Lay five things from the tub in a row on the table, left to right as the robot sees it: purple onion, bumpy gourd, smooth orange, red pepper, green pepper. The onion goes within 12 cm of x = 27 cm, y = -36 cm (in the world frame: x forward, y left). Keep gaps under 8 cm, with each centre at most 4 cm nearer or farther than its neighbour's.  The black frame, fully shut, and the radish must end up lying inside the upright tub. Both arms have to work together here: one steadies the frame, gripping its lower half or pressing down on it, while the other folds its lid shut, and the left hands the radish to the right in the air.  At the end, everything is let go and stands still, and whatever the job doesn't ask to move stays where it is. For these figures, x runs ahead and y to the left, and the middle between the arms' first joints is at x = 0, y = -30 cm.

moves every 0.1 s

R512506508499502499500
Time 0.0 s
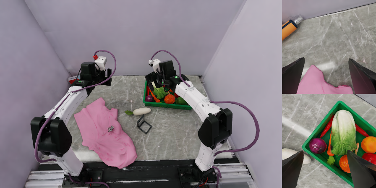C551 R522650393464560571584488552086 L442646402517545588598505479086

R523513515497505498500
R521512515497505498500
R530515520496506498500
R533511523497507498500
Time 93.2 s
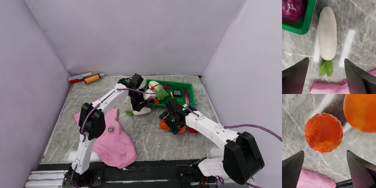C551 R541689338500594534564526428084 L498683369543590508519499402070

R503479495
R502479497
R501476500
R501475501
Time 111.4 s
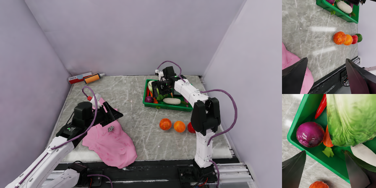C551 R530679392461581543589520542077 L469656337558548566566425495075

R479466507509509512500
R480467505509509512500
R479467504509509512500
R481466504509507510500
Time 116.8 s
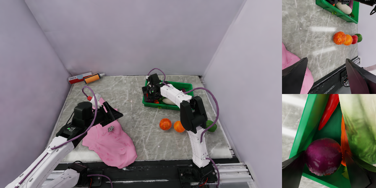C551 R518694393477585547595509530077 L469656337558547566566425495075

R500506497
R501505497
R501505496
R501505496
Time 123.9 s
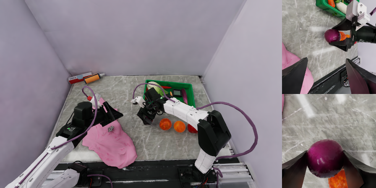C551 R508686347451586513540509591067 L469656337558547566566425495075

R493542500
R495544499497498500490
R494535499497498500490
R495527499497498500490
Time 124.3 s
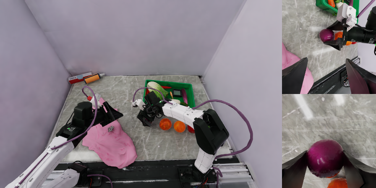C551 R507693347450585515540508591067 L469656337558547566566425495075

R496521497496498500490
R497518496496498499490
R498518494495498499518
R498519494495498499518
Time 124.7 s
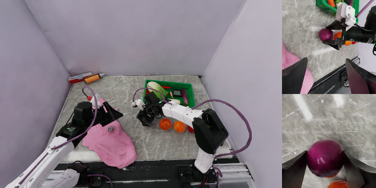C551 R506694348449585515539508592075 L469656337558547566566425495075

R499517494495499499516
R499512495496499499500
R500491497
R500472500
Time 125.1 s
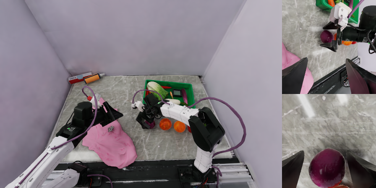C551 R506698346450586510539511592084 L469656337558547566566425495075

R501450502
R500430505
R501416503
R504410498
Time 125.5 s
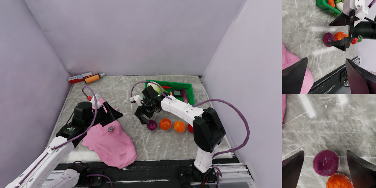C551 R504682349449585511538511592084 L469656337558547566566425495075

R508418493
R510431490
R512456488498501498500
R512474488498501498500
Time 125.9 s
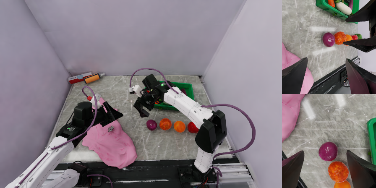C551 R504665350448585511538510592084 L469656337558547566566425495075

R511486490498501498500
R509486493
R507485496
R505484497
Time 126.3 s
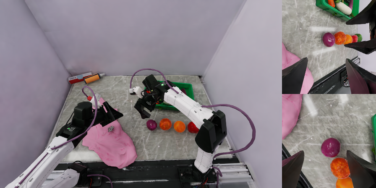C551 R505666348450586509538513592084 L469656337558547566566425495075

R504484499
R502485500503500501500
R501489501503500501500
R500496501
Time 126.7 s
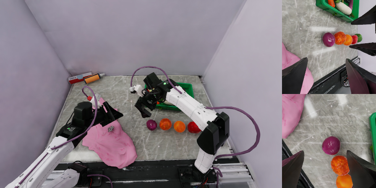C551 R506661347449585511538511592084 L469656337558547566566425495075

R501502501
R501504502
R501504502
R500504501
R500504501
R500504501
R500504501
R500504501
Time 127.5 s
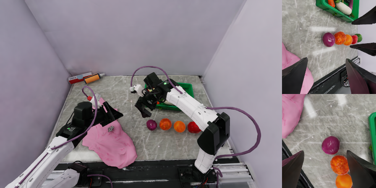C551 R506660347449585511537510592084 L469656337558547566566425495075

R500504501
R512505510499507499492
R524507518499513499492
R535509525499519498484
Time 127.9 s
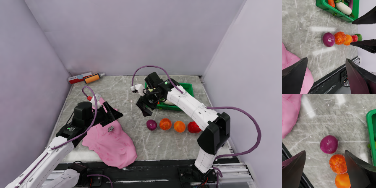C551 R509661350451586513542510590075 L469656337558547566566425495075

R543510530499523498484
R536506525500520498484
R534504524500520499484
R534503524501520499484
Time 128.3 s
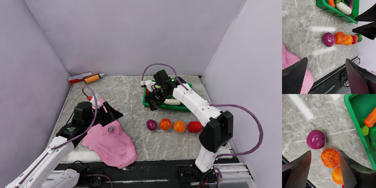C551 R520664358457588522558509581052 L469656337558547566566425495075

R532504522500519500484
R536506524500521499484
R537507525500521499484
R533508523500520499484
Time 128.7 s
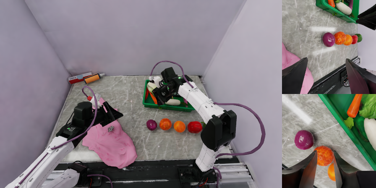C551 R530664365463588530572507569030 L469656337558547566566425495075

R535511524499521499484
R536514525499521499484
R533515524498520499486
R535517526498521498489
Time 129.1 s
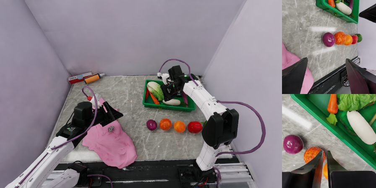C551 R540666372470588536583506555007 L469656337558547566566425495075

R536516528499521498492
R533512527500520499500
R535509530501521499500
R537506533502522499500
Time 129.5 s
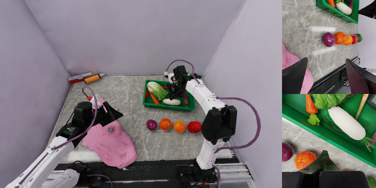C551 R550671378478590538592505539000 L469656337558547566566425495075

R533505531502520499500
R536508531502521498500
R537509530502522498500
R534508528502521498500
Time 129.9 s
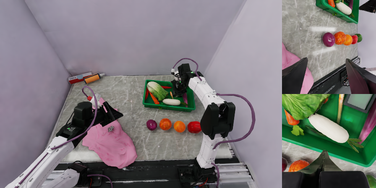C551 R559673385486590541597503525000 L469656337558547566566425495075

R536508529502521498500
R534507527502520499500
R531507525502518499500
R528507521501516499500
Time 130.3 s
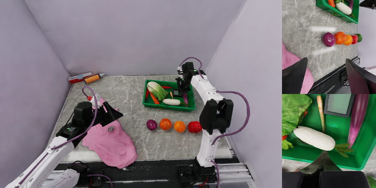C551 R569676393496590543600501506000 L469656337558547566566425495075

R519505514501512499500
R516504512501510499500
R515504510501510499500
R516504511501510499500
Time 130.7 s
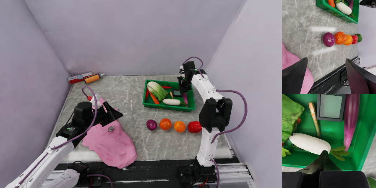C551 R572676396500590544600501500000 L469656337558547566566425495075

R517505511500510499500
R517505509500509499500
R516504508500509499500
R515505506500508499500
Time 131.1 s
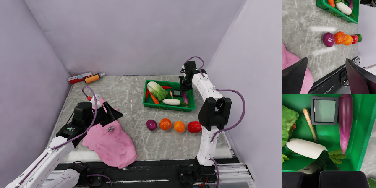C551 R575677398502589545600500494000 L469656337558547566566425495075

R514504506500508499500
R511504505499506500500
R509503504499505500500
R508503503499505500500
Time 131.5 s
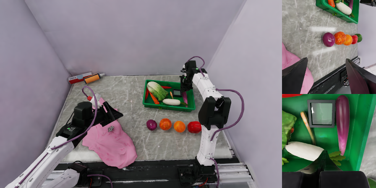C551 R576677399504589545600500492000 L469656337558547566566425495075

R507503501499504500500
R507503501499504500500
R507503501500504500500
R505502501
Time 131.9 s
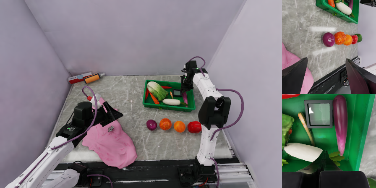C551 R578678399505590544599500489000 L469656337558547566566425495075

R502501500
hold
hold
hold
R500514501
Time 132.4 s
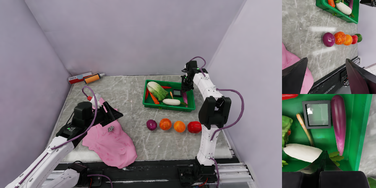C551 R578678399506590544599500488000 L469656337558547566566425495075

R501527502
R502540502
R503544505
R504535508
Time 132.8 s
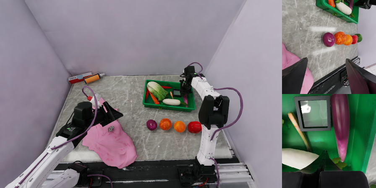C551 R578689398506591542599500487000 L469656337558547566566425495075

R504533509
R503532508
R504529506
R505527504
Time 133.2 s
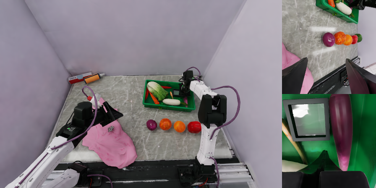C551 R579697400506590543599500487000 L469656337558547566566425495075

R509518503
R511510503
R513505503
R512504501
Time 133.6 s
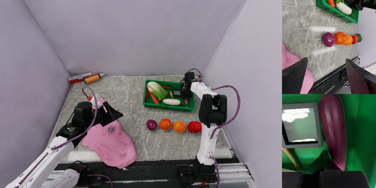C551 R583701400507589544599499485000 L469656337558547566566425495075

R511505500499497500500
R510505500499496500500
R510505501499496501500
R510503501500496501500
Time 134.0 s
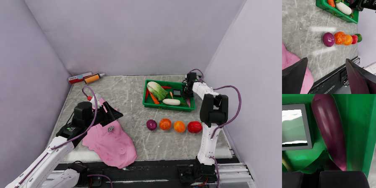C551 R587702400508590543599498485000 L469656337558547566566425495075

R507501502500496501500
R503499503501496501500
R497489503501496501500
R495478503501497501500
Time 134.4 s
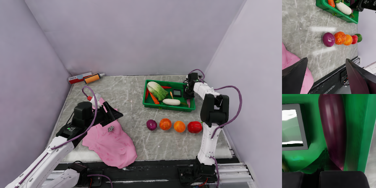C551 R588702400508590543599499485000 L469656337558547566566425495075

R492461503501497501500
R489446503501497501500
R486435501500497501500
R485429497
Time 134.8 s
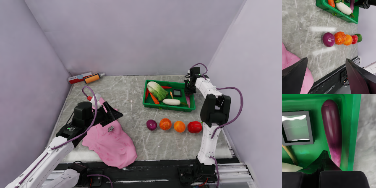C551 R588689403508589545599499485000 L469656337558547566566425495075

R484436493499497501500
R483449489497497501500
R486472485495498501500
R489486486495498501500
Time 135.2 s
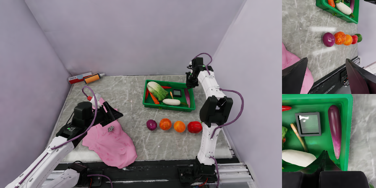C551 R586674404507588547599499486000 L469656337558547566566425495075

R491497489496499501500
R492499491497498501500
R492497494
R492497495
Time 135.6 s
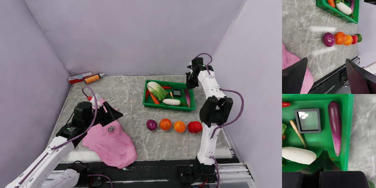C551 R586674402507589545599499486000 L469656337558547566566425495075

R492497496
R493496497
R496496498
R499496499
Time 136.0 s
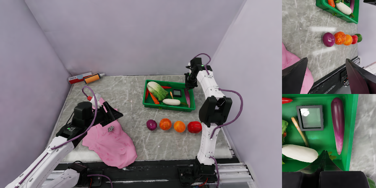C551 R584675401506590543599499488000 L469656337558547566566425495075

R500496500
R500496500
R501496500
R501496500
R501496500
R501496500
R501497500
hold
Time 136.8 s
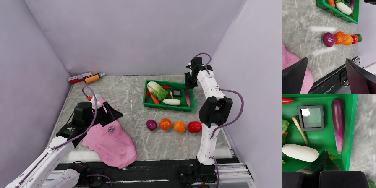C551 R584673401506590544599500488000 L469656337558547566566425495075

hold
hold
hold
R500495494500500500540
R500489487500500500540
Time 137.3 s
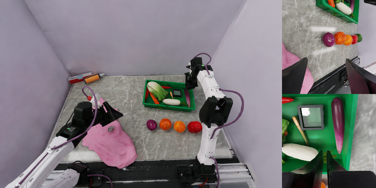C551 R584673400506590543599500488023 L469656337558547566566425495075

R500483481500500500540
R500476479501500499540
R500476479501500499540
R501480479500500499528
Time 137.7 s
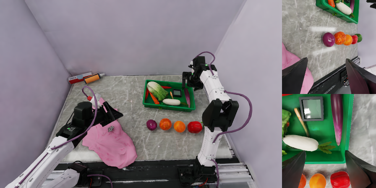C551 R583666394506589545599500488080 L469656337558547566566425495075

R501490485499500500508
R501499491
R501504497
R502507498
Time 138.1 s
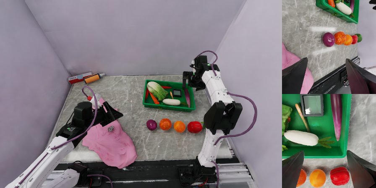C551 R583663392506589546599500488084 L469656337558547566566425495075

R502506499
R502506499
R502505500
R502505500
R502504500
R502504500
R502504501
R501504501
R501504501
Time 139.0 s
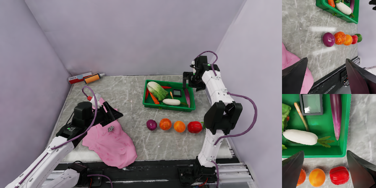C551 R583663391506589545599500488084 L469656337558547566566425495075

R500503501
R500504501
R500503501
R500503501
R500502501
hold
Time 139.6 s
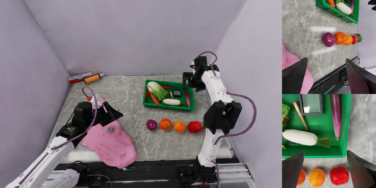C551 R583665391506590544599500488084 L469656337558547566566425495075

hold
hold
hold
hold
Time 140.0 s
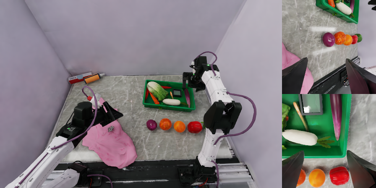C551 R583665391506590544599500488084 L469656337558547566566425495075

hold
hold
hold
hold
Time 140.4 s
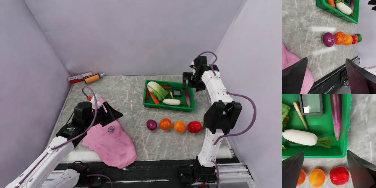C551 R583665391506590544599500488084 L469656337558547566566425495075

hold
hold
hold
hold
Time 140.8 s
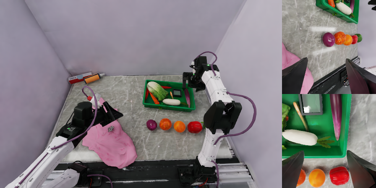C551 R583665391506590544599500488084 L469656337558547566566425495075

done
